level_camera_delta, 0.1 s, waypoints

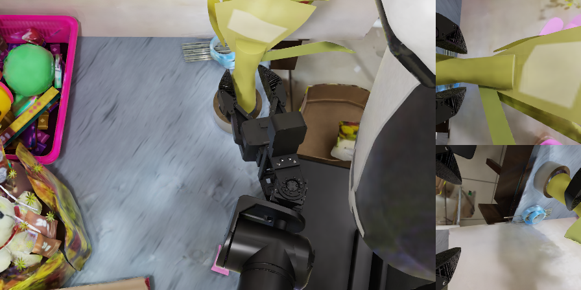R 295 864 493, -59 62 52, 8 -59 80, 92. L 46 830 457, -22 14 96, 97 11 21, 52. Camera 967, 0 93 36, 100 0 0

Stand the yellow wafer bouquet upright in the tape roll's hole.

R500500500499500501500 L495508492510500492494
